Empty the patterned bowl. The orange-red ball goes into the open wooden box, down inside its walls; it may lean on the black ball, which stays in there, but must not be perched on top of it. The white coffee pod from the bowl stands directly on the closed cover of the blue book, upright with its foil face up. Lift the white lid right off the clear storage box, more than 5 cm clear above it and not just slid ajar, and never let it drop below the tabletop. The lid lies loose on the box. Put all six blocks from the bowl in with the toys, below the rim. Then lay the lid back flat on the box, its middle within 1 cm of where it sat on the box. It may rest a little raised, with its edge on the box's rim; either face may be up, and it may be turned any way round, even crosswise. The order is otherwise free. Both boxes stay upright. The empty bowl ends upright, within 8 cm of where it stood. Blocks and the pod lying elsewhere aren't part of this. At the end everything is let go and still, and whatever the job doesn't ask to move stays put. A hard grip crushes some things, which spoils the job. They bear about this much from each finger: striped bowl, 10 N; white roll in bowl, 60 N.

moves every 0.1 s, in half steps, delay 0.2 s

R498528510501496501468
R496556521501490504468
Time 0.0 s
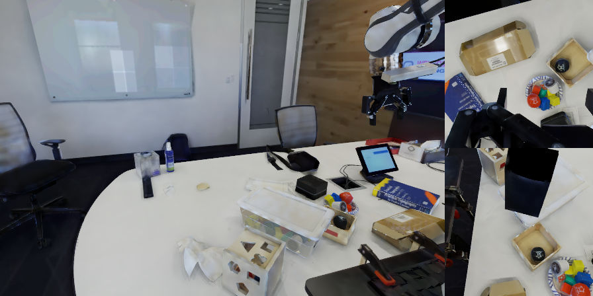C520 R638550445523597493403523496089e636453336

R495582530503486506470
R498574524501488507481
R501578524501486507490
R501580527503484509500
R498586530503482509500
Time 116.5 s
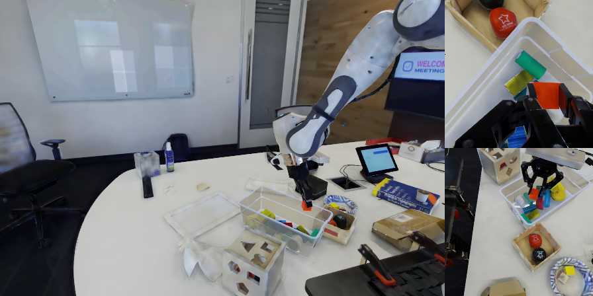C520 R581629442535593487499486401031e610481391

R504608507509502497490
R503592514509502497490
R498578518509502497490e478558535
R497564523509502497490
R497542523509502497490
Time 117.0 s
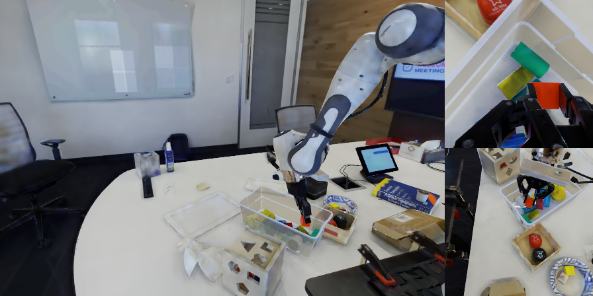C520 R581646439533593486498486401031e607488396

R498526521510502499490
R500514520510502499515
R501508518510500499515
R503506517509500497515
R504506516509502497509
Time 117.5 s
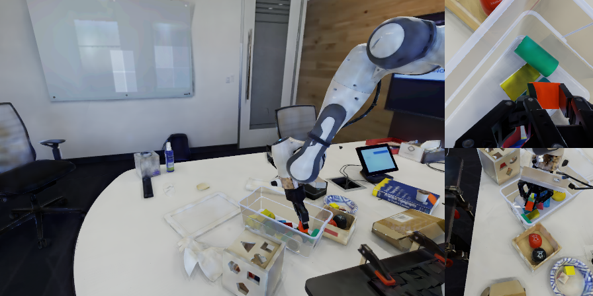C520 R581650440534593486498486401037e606493399

R503476511507502499500
R501446507
R501424504506500509500
R504406501508500517500
R510404493508500528500
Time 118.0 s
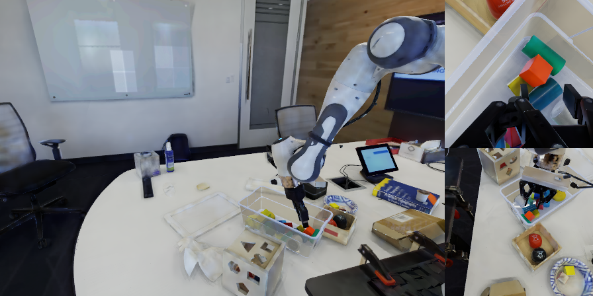C520 R580647444533594490498490400046e608490398

R517408483508498537500
R521412479507498541500
R521416476508496543500
R519434473504496530500
R513454470500496517500
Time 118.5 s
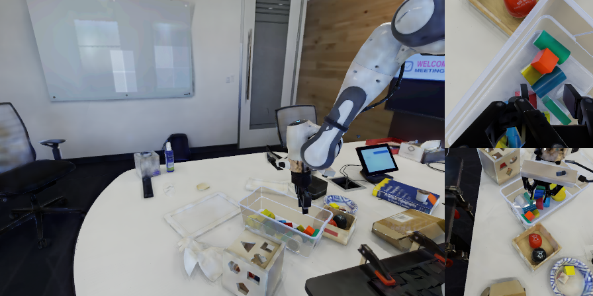C520 R580634448513599498498498400046e616480393

R505470470499496507500
R496480473497496506500
R496484479499496504500
R499484482
R504484487
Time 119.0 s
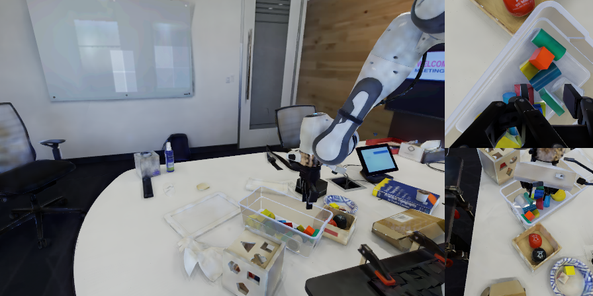C520 R582631446506600499498499400046e622475390

R506486492
R504490496
R501496499
hold
R499504501
